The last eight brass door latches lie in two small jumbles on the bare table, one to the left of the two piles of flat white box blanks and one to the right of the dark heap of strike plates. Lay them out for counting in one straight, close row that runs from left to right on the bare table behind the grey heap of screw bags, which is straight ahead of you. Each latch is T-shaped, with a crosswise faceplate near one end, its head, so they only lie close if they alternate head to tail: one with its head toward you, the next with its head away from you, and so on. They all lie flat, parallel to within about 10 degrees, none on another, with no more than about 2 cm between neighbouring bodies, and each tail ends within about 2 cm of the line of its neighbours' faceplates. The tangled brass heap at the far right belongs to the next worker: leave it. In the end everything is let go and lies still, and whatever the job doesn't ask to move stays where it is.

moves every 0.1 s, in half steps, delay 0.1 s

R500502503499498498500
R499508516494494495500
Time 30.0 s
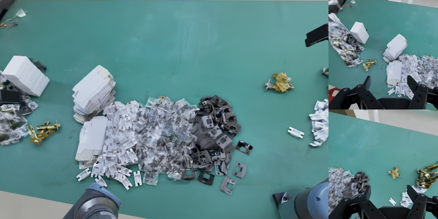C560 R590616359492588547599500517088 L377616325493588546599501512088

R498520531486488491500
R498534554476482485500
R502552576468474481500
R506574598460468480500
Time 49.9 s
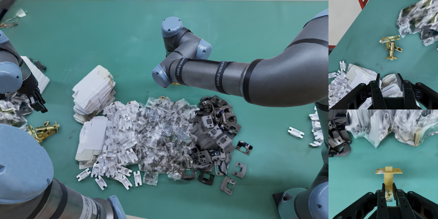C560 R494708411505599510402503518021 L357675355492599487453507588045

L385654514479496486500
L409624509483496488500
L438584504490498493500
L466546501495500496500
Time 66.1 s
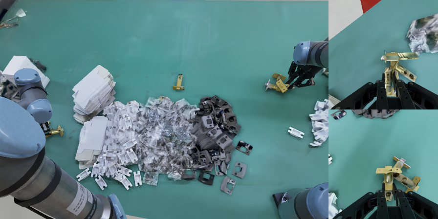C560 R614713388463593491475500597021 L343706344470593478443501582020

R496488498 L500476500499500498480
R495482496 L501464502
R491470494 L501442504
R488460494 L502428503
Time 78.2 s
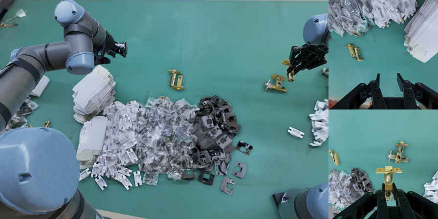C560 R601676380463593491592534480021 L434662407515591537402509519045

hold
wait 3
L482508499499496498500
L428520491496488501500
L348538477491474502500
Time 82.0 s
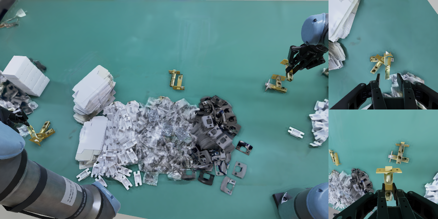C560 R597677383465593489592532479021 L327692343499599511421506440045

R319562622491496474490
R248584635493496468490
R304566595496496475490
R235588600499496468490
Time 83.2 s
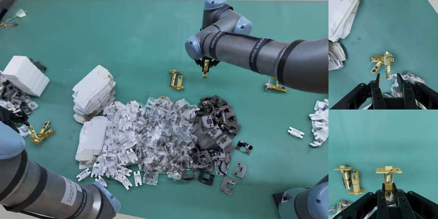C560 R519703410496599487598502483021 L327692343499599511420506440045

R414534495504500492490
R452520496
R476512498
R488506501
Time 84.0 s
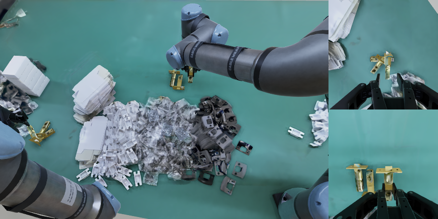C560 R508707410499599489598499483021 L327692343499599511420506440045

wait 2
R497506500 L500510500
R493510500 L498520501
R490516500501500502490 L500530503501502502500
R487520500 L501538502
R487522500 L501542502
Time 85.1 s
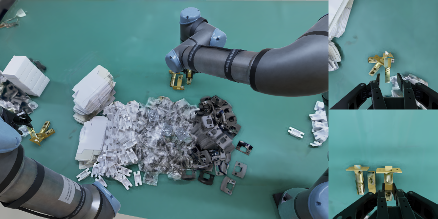C560 R506711410499599490598500483021 L326699344498599511420505440045

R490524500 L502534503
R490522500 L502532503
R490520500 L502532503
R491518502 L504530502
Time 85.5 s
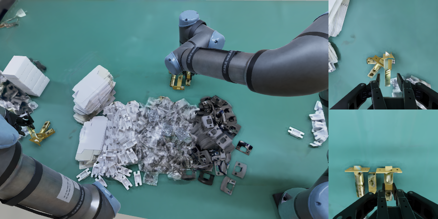C560 R505714410499599490598500483021 L326702345498599511420505440045

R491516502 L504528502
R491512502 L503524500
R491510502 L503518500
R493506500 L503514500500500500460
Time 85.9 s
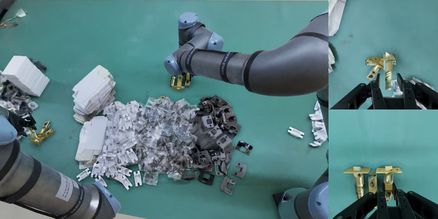C560 R504716410499599490598500483021 L326705345498599511420505440045

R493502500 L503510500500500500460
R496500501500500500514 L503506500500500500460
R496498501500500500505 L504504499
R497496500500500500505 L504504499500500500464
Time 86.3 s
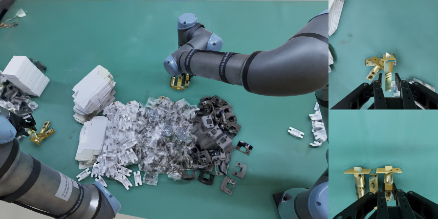C560 R503716411499599490598500483021 L326706345498599512420505440021

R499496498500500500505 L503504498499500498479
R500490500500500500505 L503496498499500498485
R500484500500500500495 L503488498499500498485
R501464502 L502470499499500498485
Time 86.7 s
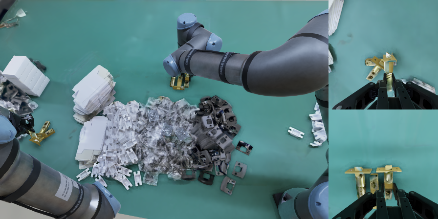C560 R503716411499599490598500483025 L326707345498599512420505440015

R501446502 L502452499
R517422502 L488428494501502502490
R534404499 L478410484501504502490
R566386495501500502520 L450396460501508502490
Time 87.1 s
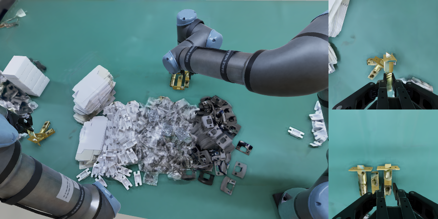C560 R503711410499599490598499483025 L326702344499599511420506440015

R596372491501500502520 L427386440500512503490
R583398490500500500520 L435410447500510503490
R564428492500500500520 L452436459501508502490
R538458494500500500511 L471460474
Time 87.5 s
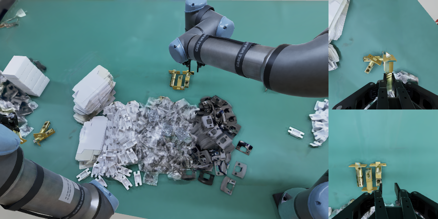C560 R513697410498599490598500483046 L319690338498599511417505444015

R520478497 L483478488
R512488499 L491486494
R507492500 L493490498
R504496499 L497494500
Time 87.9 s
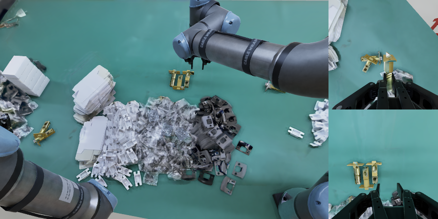C560 R515694409498599490598500483046 L317687337499599511417505445015

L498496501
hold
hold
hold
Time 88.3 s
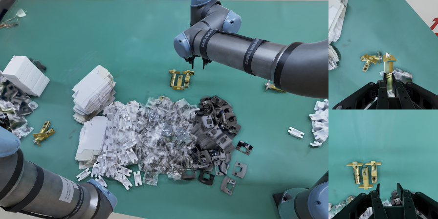C560 R516694409498599490598500483046 L317687337498599512417505445015

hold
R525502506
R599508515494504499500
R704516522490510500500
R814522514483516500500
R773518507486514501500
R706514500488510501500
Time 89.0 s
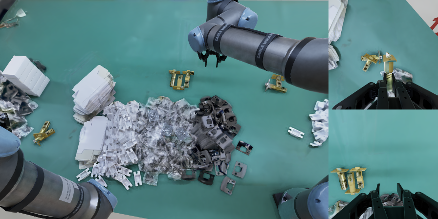C560 R541696412498599486598499478046 L317687337498599512417505445015

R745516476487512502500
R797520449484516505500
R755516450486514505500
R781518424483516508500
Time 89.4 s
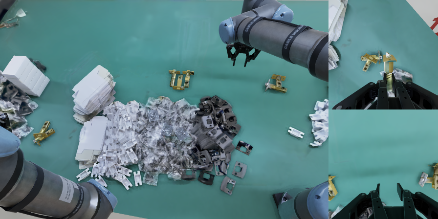C560 R572698409496598480596498473046 L317687337498599512417505445015

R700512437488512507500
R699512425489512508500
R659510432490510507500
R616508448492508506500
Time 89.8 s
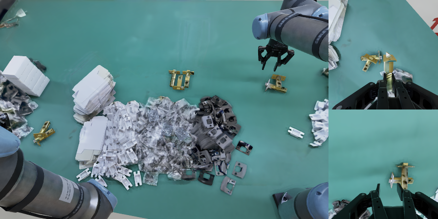C560 R595699402493597476595500469046 L317687337498599512417505445015

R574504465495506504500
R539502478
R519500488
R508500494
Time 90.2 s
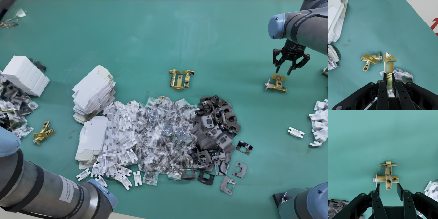C560 R607700397490596474594501466046 L317687337498599512417505445015

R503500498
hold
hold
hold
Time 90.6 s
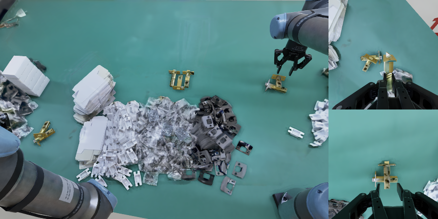C560 R607700397490596474594501466046 L317687337498599512417505445015

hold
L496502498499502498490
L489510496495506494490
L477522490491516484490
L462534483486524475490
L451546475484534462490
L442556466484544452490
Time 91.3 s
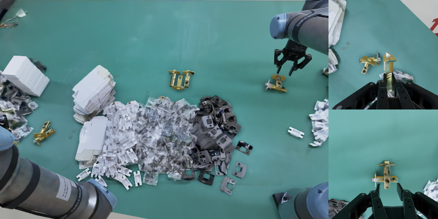C560 R607700397490596474594501466046 L314690335506600507413509451015

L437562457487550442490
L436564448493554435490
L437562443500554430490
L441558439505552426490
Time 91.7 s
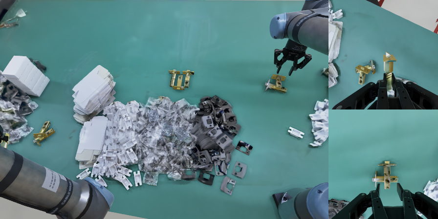C560 R607700397490596474594501466046 L306697330531595498409529469015

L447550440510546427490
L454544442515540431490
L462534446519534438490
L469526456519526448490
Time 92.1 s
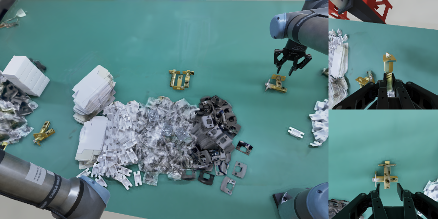C560 R607700397490596474594501466046 L301703323554584493416553485015

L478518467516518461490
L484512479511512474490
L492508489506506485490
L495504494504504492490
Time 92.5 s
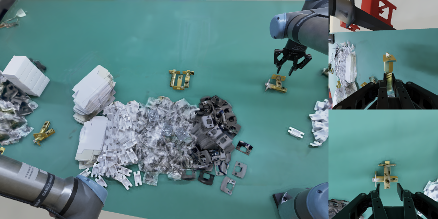C560 R607700397490596474594501466046 L298706319568573493427568497015

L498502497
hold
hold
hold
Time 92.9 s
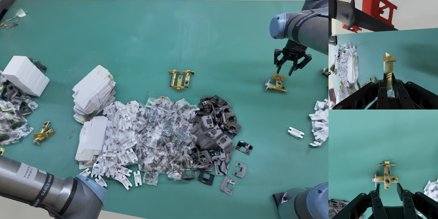C560 R607700397490596474594501466046 L298706318569572493428569498015

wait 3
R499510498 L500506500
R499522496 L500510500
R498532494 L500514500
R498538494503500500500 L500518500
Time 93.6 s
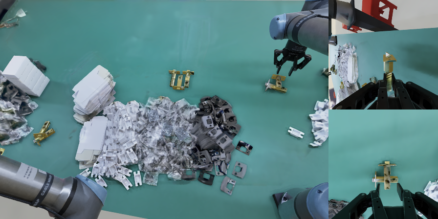C560 R607702397490596474594501466046 L297706318569572493428569498015

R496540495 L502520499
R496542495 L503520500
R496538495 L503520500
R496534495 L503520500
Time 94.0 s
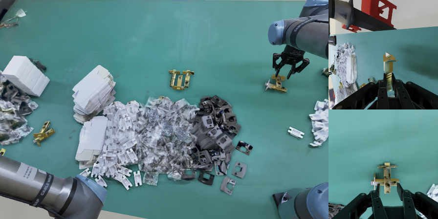C560 R607706396490596475594501466046 L297708318569572493428569498015

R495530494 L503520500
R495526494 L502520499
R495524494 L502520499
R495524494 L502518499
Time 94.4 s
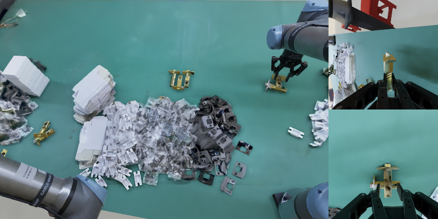C560 R607710396490596475594501466046 L297710318569572493428569498015

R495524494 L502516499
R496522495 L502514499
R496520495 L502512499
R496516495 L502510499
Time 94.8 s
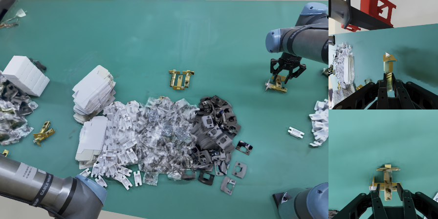C560 R607713395490596475594501466046 L297712318569572493428569498015

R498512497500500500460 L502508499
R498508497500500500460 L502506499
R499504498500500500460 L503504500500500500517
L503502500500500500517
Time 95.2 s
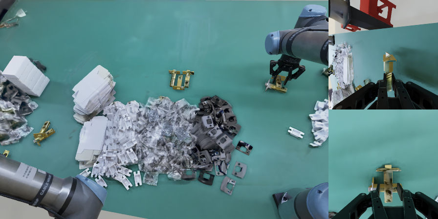C560 R606714394490596475594501466036 L297713318569572493428569498015

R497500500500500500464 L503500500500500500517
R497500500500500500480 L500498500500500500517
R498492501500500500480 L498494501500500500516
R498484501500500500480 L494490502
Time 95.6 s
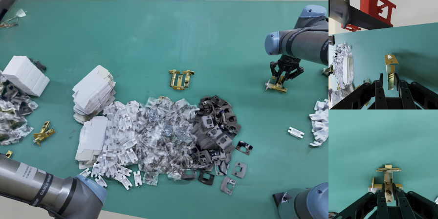C560 R606714394490596475594501466021 L297714318569572493428570498031

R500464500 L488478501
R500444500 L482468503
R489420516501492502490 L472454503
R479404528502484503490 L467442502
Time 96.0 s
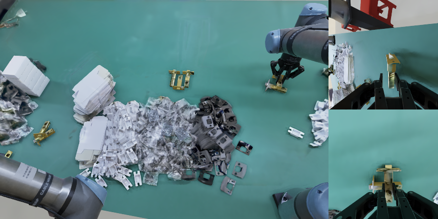C560 R606710394490596475594501466021 L296711319570571493428570498032

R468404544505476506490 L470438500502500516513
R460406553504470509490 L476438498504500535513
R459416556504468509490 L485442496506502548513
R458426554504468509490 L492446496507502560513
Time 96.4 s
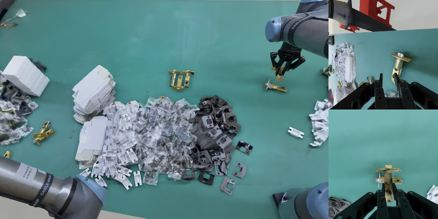C560 R603701399490596475597503474021 L293705319566575493425566499035

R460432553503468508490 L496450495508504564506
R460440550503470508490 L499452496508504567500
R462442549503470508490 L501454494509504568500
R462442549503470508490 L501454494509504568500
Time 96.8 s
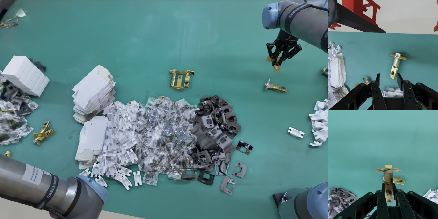C560 R598691406490596475599507489021 L293699318541591495409541502045

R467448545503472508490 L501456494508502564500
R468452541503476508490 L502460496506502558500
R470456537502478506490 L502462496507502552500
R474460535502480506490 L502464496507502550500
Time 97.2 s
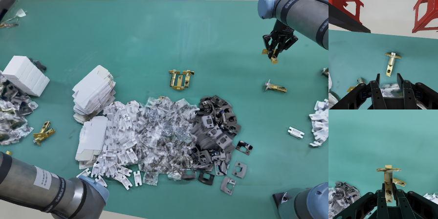C560 R594686410490596475599510499021 L293695317519598498402519504045

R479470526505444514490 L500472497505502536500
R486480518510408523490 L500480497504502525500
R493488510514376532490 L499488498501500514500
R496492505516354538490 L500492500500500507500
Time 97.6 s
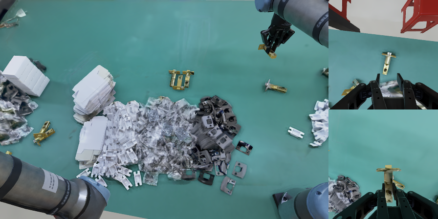C560 R591682414490596475595516526021 L293691317502600500400502505045

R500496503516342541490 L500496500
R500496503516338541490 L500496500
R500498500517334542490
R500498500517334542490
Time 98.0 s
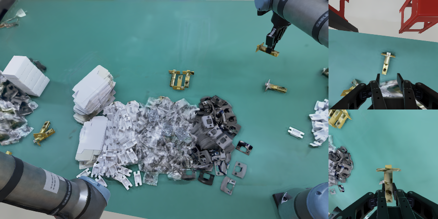C560 R591682414490596475555526579021 L293691317500600500400500505045

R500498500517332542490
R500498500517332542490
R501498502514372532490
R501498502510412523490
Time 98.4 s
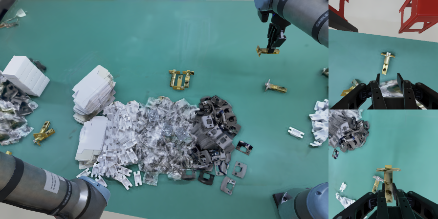C560 R591682414490596475489524596021 L293691317500600500400500505045

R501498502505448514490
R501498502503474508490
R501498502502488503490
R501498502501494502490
